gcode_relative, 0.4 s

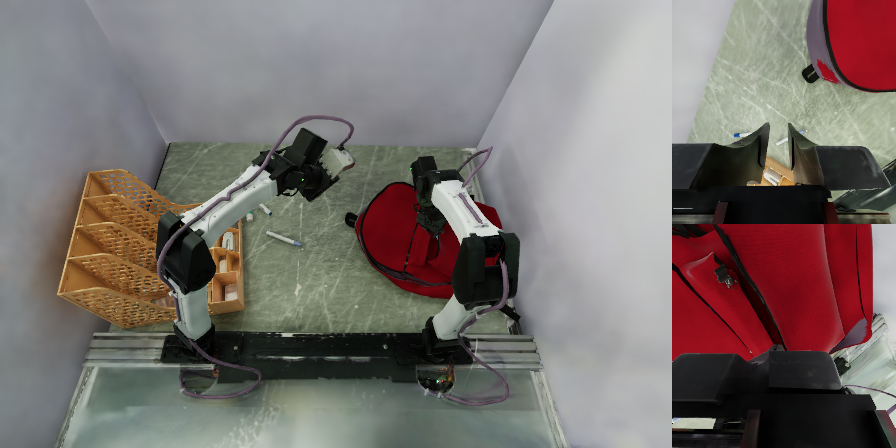R 302 -324 124, 16 -45 -88, -69 -69 23, 0. L 387 14 205, 51 -40 -76, -80 -55 -25, 28. Camera -185 -18 960, 52 -2 -85, 0 -100 3

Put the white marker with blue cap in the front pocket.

T1 G91 G1 X-7.6 Y1.9 Z-13.7 A1.0 B-0.1 C-1.1 S0.0
T2 G91 G1 X18.6 Y52.4 Z-4.2 A-1.3 B4.9 C30.7 S29.4
